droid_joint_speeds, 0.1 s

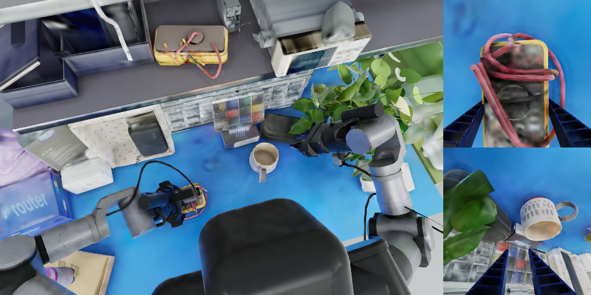R joints -14 -45 -17 -112 -66 92 64, 394 -309 167, 36 30 -88, -64 77 1, 32. L joints -62 65 -84 -115 55 40 99, 332 110 33, 19 -39 -90, -98 -8 -18, 86. Camera 88 27 1021, 38 -10 -92, -26 -97 0

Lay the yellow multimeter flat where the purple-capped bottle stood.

[0.00, 0.00, 0.00, 0.00, 0.00, 0.00, 0.00, 0.69, 0.00, 0.01, 0.00, -0.01, -0.01, 0.00, 0.00, 0.38]
